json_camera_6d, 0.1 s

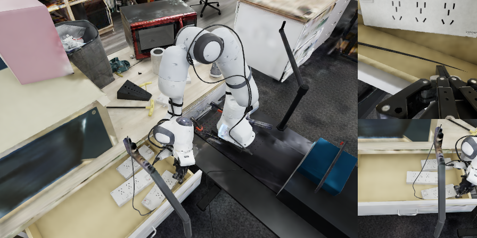R 8 311 1044, -5 88 47, 51 -38 77, 0. Camera 921, 0 -65 -76
{"arm": {"position": [0.008, 0.311, 1.044], "rotation": [-0.860, -0.277, 0.430, 0.509, -0.379, 0.773], "gripper": 0.000}}

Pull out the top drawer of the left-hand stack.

{"arm": {"position": [0.029, 0.326, 1.033], "rotation": [-0.853, -0.293, 0.432, 0.518, -0.376, 0.768], "gripper": 0.000}}
